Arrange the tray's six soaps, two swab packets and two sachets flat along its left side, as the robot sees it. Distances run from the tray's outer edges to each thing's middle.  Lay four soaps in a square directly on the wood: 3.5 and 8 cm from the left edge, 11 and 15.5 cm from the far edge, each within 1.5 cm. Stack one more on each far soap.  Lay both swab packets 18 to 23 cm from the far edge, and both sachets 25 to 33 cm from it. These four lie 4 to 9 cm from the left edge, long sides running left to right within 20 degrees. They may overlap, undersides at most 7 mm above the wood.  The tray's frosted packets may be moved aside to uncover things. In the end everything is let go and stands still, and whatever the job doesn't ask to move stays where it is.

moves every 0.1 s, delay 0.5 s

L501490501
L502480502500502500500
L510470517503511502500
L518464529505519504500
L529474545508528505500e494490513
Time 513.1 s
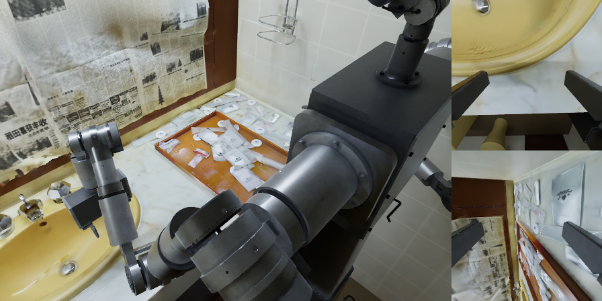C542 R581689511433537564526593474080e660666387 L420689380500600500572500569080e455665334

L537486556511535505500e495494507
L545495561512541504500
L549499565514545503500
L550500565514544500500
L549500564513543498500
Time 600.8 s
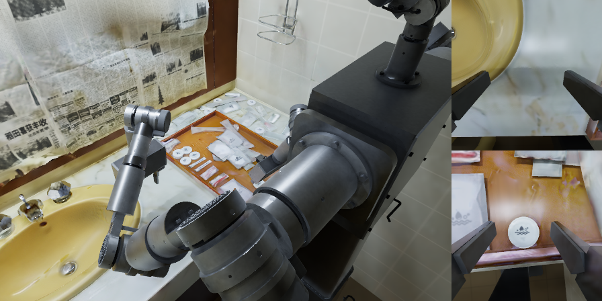C542 R530707443473590533577499564055e613682441 L437691415492599509570499571077e442653339

R501510501
R502514501
R502517501
R502513501
R501508501e501500507
R500503500e499500507
hold
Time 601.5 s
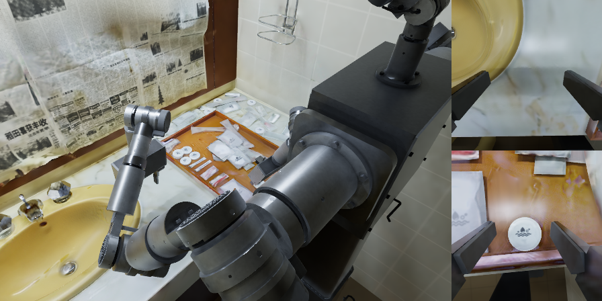C542 R530709443472590534577500564055e614682441 L437691415492599509570499571077e442653339

hold
hold
R500500500500501500478
R500500500500501500478
R500500500500500500491
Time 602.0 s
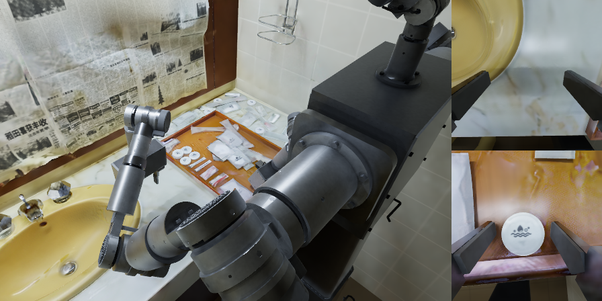C542 R530714443473590533577500564055e616683442 L437691415492599509570499571077e442653339

R500500500500500500491
R500500500500500500491
hold
hold
hold
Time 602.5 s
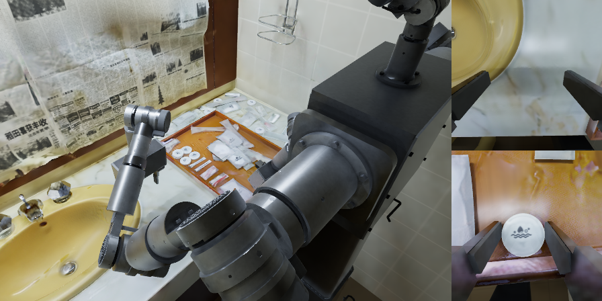C542 R530714443472590534577500564042e616683442 L437691415492599509570499571077e442653339

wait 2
R498496502
R497491504
R497486503
R498484501
R491480504500497501490
R484478509500493501490
R468485520500486501490e479489533
R456495528500480500490e480486542
R446498542501476500490
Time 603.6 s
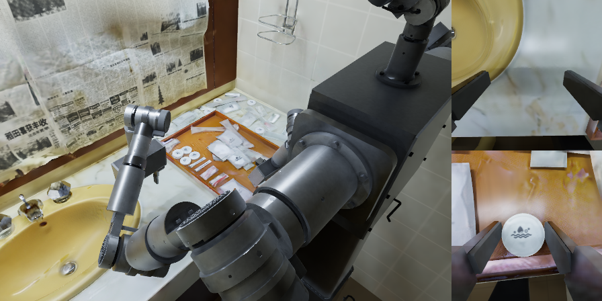C542 R530711444474590534577499563042e614682444 L437691415492599509570499571077e442653339

R439498545501473501490
R436498549501472500490
R433498550501470500490
R433498550500471501490
R436499549500473500490
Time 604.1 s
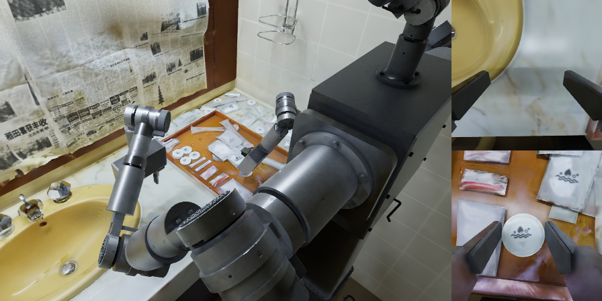C542 R512704453464591522552501585042e603675458 L437691415492599509570499571077e442653339

R445501541501476500490
R449501534500479500490
R464501523500485500490
R475497514500491500490
R488498505500496500490
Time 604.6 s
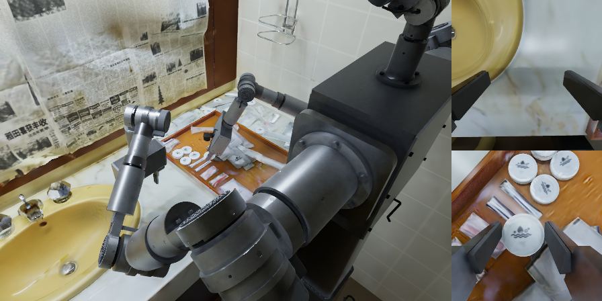C542 R481706475457590500502501600042e589660476 L437691415492599509570499571077e442653339

R496498500
hold
hold
hold
R500502500
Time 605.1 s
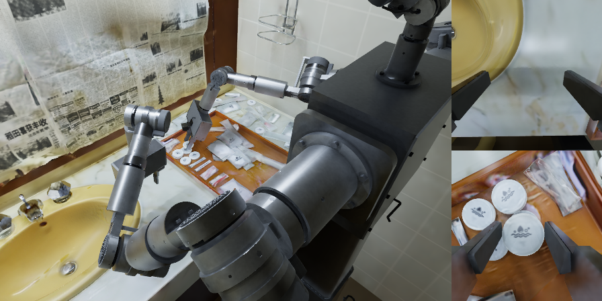C542 R461707489459590488472500596042e571639480 L437691415492599509570499571077e442653339

R499505501
R499508500
R500509500
R499506498
R498505497
R497503497
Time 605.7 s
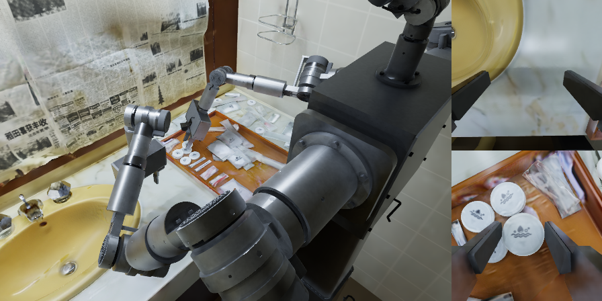C542 R461707489458590488473500596042e570638479 L437691415492599509570499571077e442653339

R498502498
R499500499499500500514
R500500500499500500505
hold
hold
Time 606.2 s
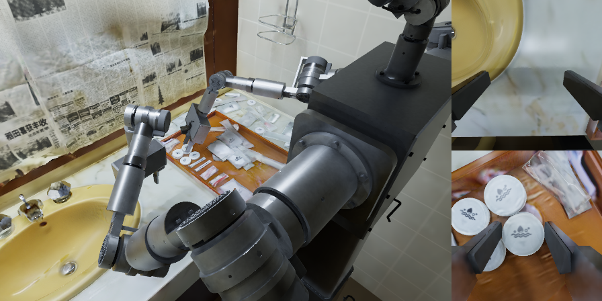C542 R460711488459590488473500596042e569638478 L437691415492599509570499571077e442653339

hold
hold
hold
hold
hold
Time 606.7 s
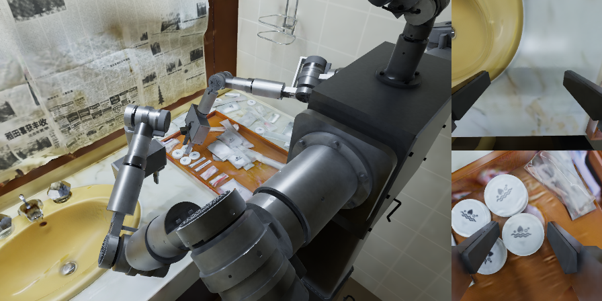C542 R460711488459590487473501596048e569638478 L437691415492599509570499571077e442653339

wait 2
R501491502
R501482504
R506465496501507500500
R513453490501515499500
R525446482501527499532
R537443478501538497532e509520489
R541445475501539498515e498513477
R538451469499539499500
R529464476500530499500
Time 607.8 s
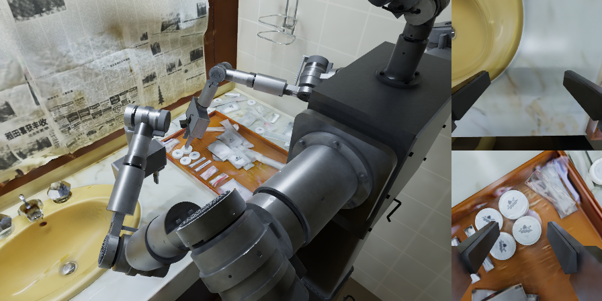C542 R462696485458590492484501599048e571640479 L437691415492599509570499571077e442653339

R518476481500520500500
R508489490499510500500
R500497495
hold
hold
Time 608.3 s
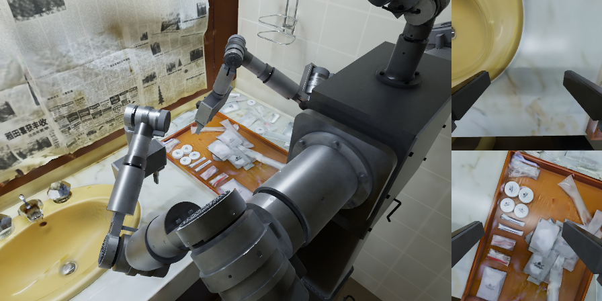C542 R482672474468593520551500586080e572645474 L437691415492599509570499571077e442653339

hold
hold
hold
hold
hold
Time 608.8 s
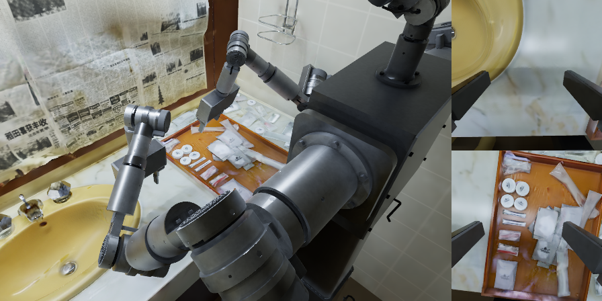C542 R485670473471593522560500580080e570644471 L437691415492599509570499571077e442653339

hold
hold
hold
hold
hold
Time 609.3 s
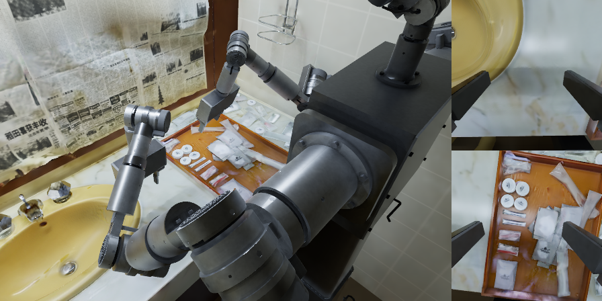C542 R485670473471593522560500580080e570644471 L437691415492599509570499571077e442653339

hold
hold
hold
hold
hold
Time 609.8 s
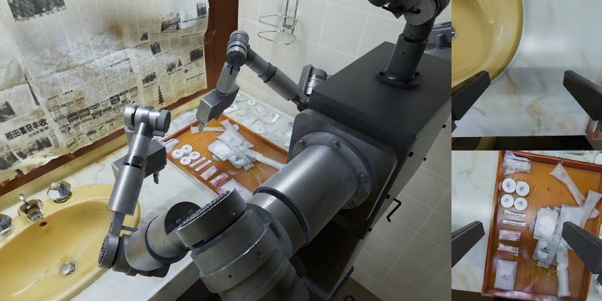C542 R485670473471593522560500580080e570644471 L437691415492599509570499571077e442653339

done
